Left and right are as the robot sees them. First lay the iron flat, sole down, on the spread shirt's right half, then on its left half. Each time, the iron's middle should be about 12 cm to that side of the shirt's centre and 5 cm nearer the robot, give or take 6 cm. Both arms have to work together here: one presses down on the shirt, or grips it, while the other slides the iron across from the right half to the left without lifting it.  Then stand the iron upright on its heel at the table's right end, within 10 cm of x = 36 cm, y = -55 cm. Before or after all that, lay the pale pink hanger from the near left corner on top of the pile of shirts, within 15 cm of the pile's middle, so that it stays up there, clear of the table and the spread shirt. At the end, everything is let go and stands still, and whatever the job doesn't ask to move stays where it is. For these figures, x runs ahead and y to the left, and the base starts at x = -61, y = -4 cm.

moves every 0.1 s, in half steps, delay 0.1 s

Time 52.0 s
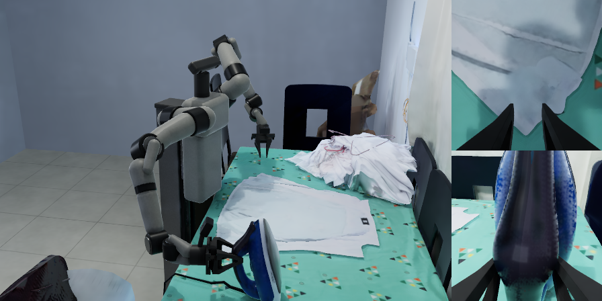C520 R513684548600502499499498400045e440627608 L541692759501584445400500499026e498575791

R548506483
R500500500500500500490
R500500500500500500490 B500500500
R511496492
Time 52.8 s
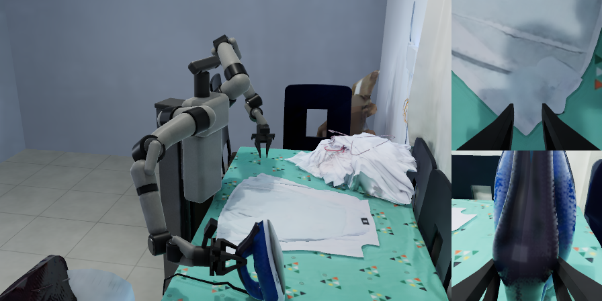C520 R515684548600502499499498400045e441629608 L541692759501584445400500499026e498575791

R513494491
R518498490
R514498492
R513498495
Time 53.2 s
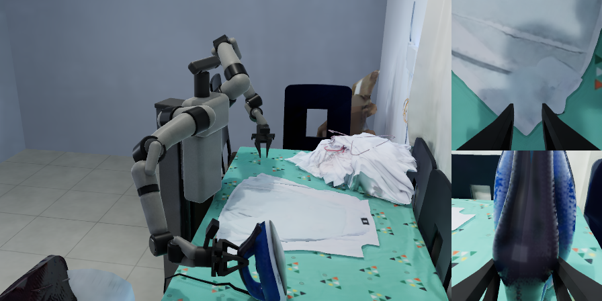C520 R516684546600502498499498400045e442629608 L541692759501584445400500499026e498575791

R515498494
R518498492
R515498494
R515498494
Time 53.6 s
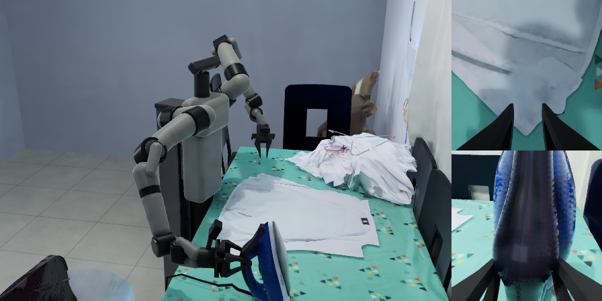C520 R518684545600502498498498400045e443630607 L541692759501584445400500499026e498575791

R517498493
R519500494
R516500496
R516500496
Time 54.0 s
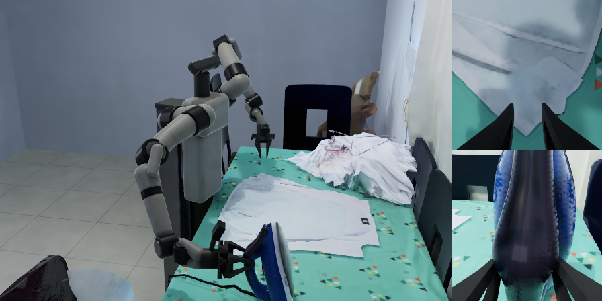C520 R520684544600502498498498400045e444632607 L541692759501584445400500499026e498575791

R517500493
R517500493
R514500497
R516500496
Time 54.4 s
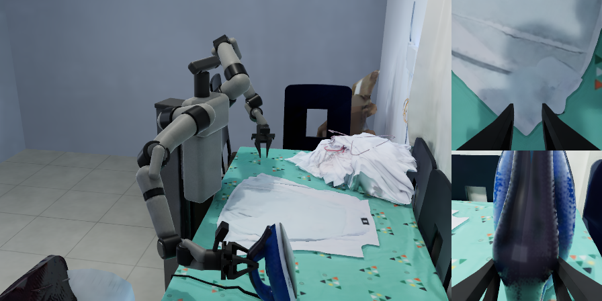C520 R523684543600502498498498400045e445633607 L541692759501584445400500499026e498575791

R518500495
R518500495
R514500497
R511502499
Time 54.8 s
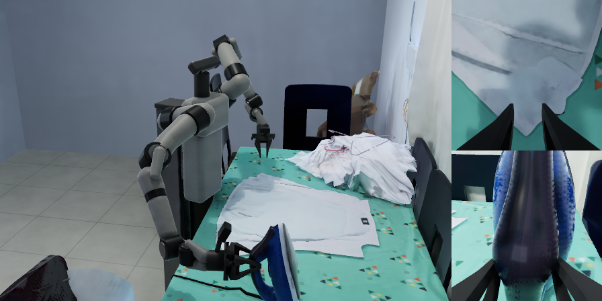C520 R524684542600502498498497400045e446634607 L541692759501584445400500499026e498575791

R500500500
hold
hold
hold
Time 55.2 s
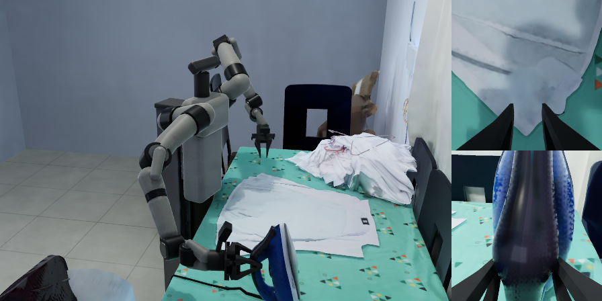C520 R525684542600502498498497400045e446634607 L541692759501584445400500499026e498575791

hold
hold
hold
hold
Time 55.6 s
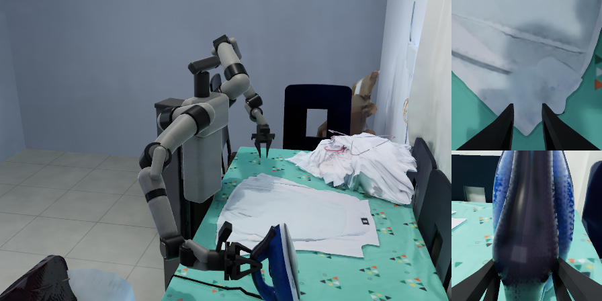C520 R525684541600502498498497400045e446634607 L541692759501584445400500499026e498575791

hold
hold
hold
hold
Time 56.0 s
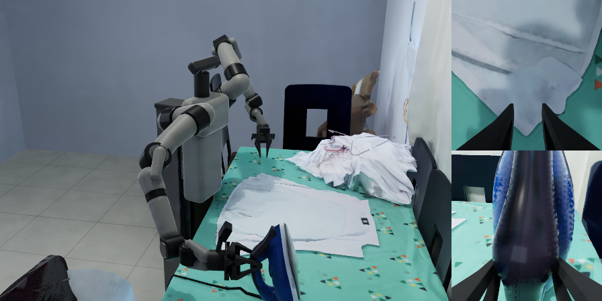C520 R525684541600502498498497400045e446634607 L541692759501584445400500499026e498575791

hold
R500500500500500500530
R500500500500500500530
R500500500500500500527
R502496499497500499507
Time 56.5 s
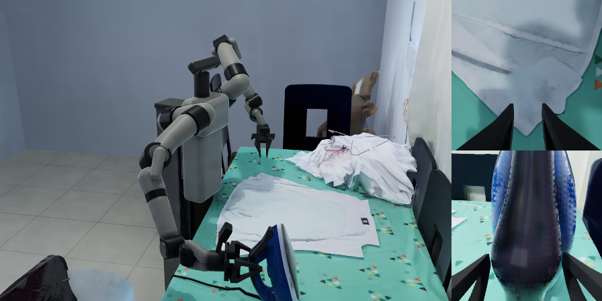C520 R525685542600503498499498400070e446634607 L541692759501584445400500499026e498575791

R502496499
R502496499
R501496497
R486494499
R471494498
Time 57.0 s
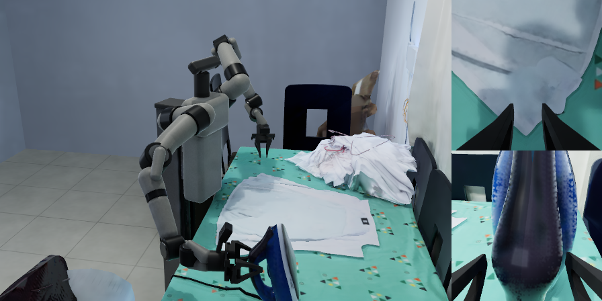C520 R525684542600502498499498400073e446634607 L541692759501584445400500499026e498575791

R444490499
R426492502
R421484502
R423476501
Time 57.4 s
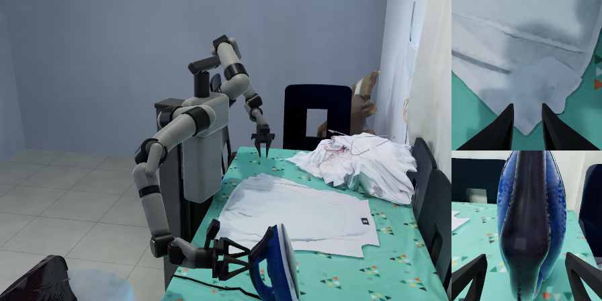C520 R515681542600501498498497400073e442630607 L541692759501584445400500499026e498575791

R441474500
R454478500
R476490502
R490500503
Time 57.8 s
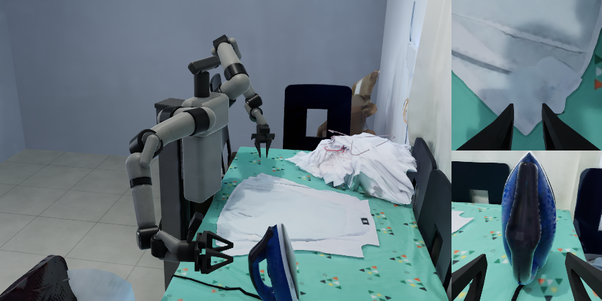C520 R505676541600502498498497400073e439624608 L541692759501584445400500499026e498575791

R496504502
R497504504
R497504504
R497504504
R496504502
hold
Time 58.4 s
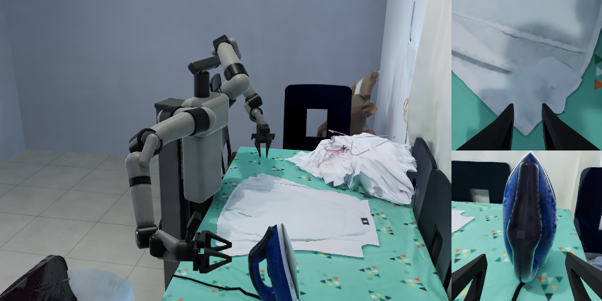C520 R504676542600502498498497400073e439623608 L541692759501584445400500499026e498575791

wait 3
B495502500
B491503500
B486505500
B483506500
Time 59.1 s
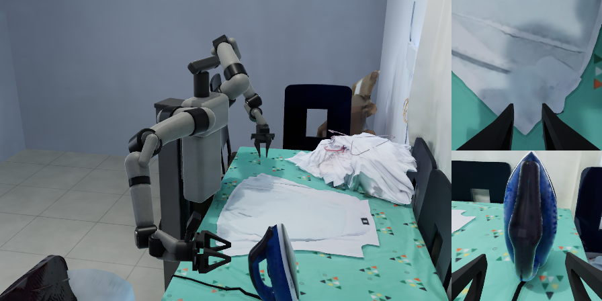C520 R504677542600502498498497400073e438623609 L541692760501584445400500499026e497575791

B482507500
B482507500
B482507500
B482507500
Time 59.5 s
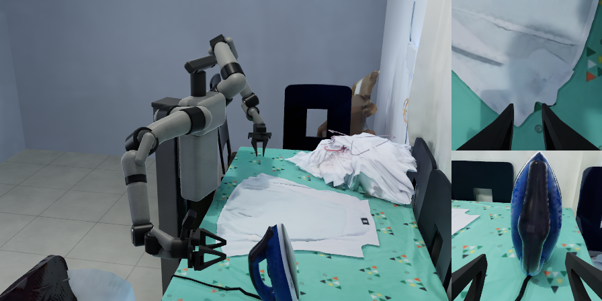C520 R500677546600502498498497400073e435623612 L537692763501584445400500499026e494575795

B482507500
B482508500
B481508500
B481508500
